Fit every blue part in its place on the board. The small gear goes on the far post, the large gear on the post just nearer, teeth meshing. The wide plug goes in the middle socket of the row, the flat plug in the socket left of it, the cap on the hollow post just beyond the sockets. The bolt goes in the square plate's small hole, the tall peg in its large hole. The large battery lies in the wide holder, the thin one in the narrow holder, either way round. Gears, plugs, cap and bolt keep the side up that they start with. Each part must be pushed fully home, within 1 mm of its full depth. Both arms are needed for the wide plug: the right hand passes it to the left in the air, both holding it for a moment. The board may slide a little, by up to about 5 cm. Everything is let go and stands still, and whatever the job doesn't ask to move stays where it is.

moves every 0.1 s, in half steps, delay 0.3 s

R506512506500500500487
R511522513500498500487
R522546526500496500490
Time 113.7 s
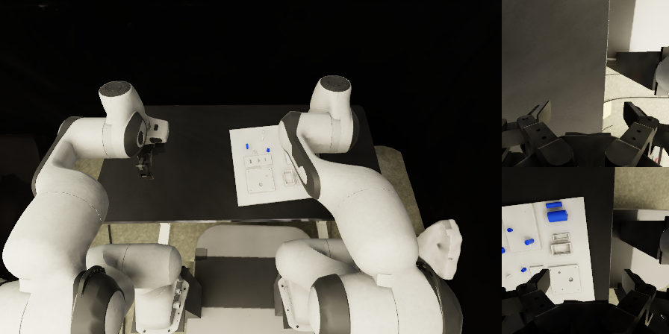C560 R547713381501600500502500400085e548629262 L420716375500600496504496400085e423628259

R529560536
R537578545500496500500
R540586549500494500500
R540590551
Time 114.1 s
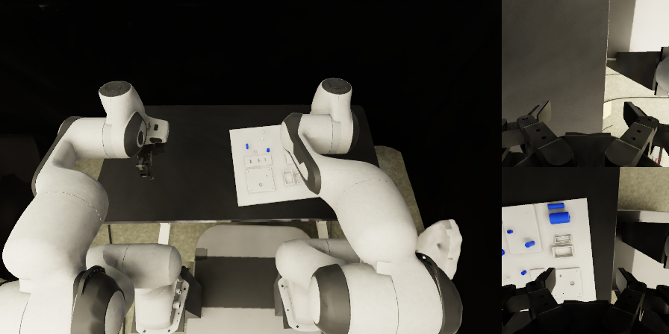C560 R549719384501600500503500400072e549627267 L420716375500600496504496400085e423628259

R540590549500494500500
R537588547500492500500
R537590545
R531590540500496500500
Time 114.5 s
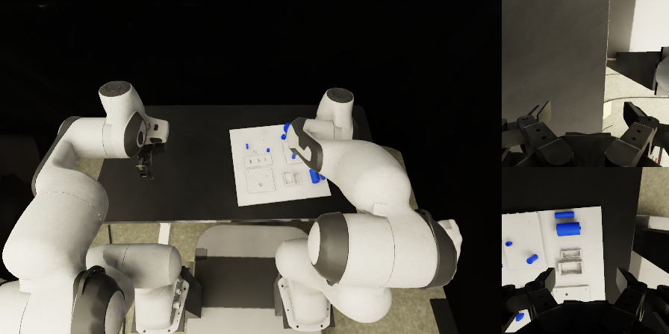C560 R557737393500600500506500400072e549622286 L420716375500600496504496400085e423628259

R525592538500494500500
R518576527
R513562519502496500500
R505540508
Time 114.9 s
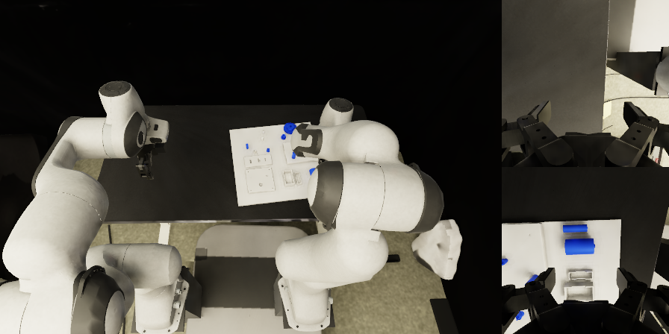C560 R564755401501600499511499401072e551622308 L420716375500600496504496400085e423628259

R502530504
R502522502
R500516504
R500508502
